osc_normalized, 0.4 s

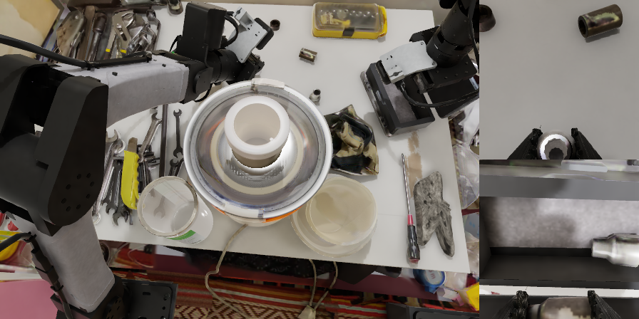R 443 -226 84, 4 -10 -99, 95 31 1, 34. L 491 91 51, 55 -55 -63, -70 -71 1, 18. Camera 86 67 600, 32 7 -94, 9 -100 -4

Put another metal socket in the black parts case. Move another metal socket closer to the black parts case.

[0.002, 0.002, -0.012, -0.007, 0.003, 0.002, 0.42, 0.003, 0.002, -0.012, 0.003, 0.007, 0.007, 0.75]
